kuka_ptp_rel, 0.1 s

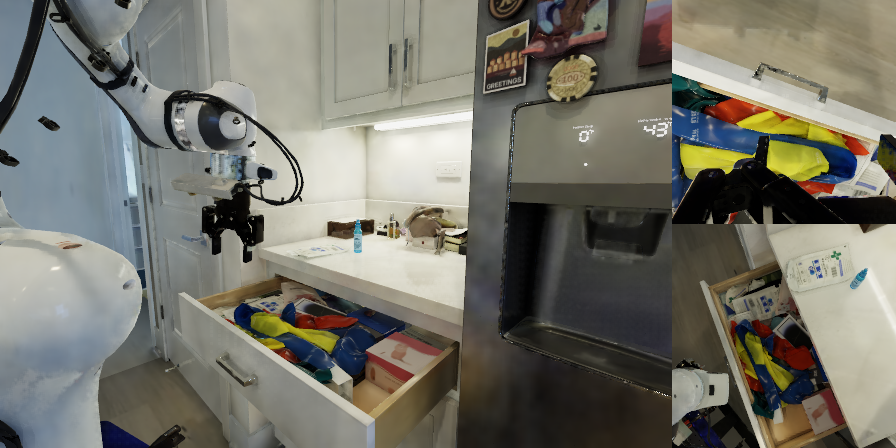R joints 7 -23 8 -145 10 125 4, 403 129 114, 2 11 -99, -5 99 11, 79. Camera -112 -374 293, 89 43 -16, 44 -90 0

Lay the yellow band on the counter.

PTP_REL {A1 -0.32, A2 1.08, A3 -1.05, A4 -0.53, A5 -0.29, A6 2.45, A7 -3.01}
GRIP(73.8)
